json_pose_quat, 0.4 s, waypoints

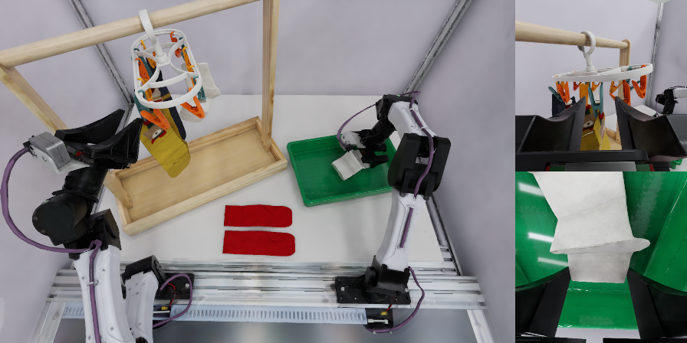R 448 -365 33, -6 24 -97, 97 25 0, 79. L 229 269 469, 75 -40 53, -48 -88 0, 39. Camera -121 8 864, 51 2 -86, 2 -100 -1
{"right": {"position": [0.448, -0.365, 0.033], "rotation": [0.098, -0.607, -0.785, -0.079], "gripper": 0.079}, "left": {"position": [0.229, 0.269, 0.469], "rotation": [0.216, 0.469, -0.117, 0.849], "gripper": 0.039}}

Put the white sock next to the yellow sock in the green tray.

{"right": {"position": [0.446, -0.371, 0.030], "rotation": [0.099, -0.606, -0.786, -0.068], "gripper": 0.073}, "left": {"rotation": [0.216, 0.469, -0.117, 0.848]}}
